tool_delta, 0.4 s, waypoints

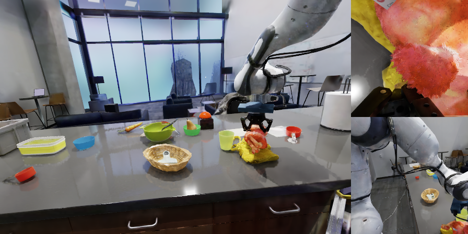R 376 315 697, 2 100 -2, -79 3 61, 46. Camera 387, -2 26 97, 100 7 0

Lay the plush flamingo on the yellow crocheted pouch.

R498507501496500499461
